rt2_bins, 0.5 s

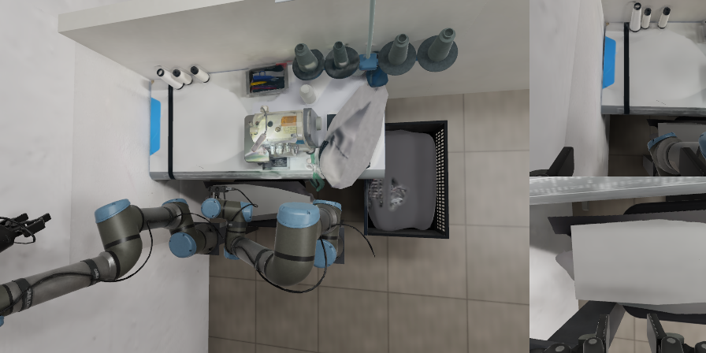R 172 159 256, 0 23 -97, 0 -97 -23, 36. L 165 522 885, 41 3 -91, 2 -100 -3, 87. Camera 255 -460 1666, 4 29 -96, 0 -96 -29

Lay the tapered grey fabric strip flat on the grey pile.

0 124 70 197 93 127 128 153 128 128 128 128 128 128 1
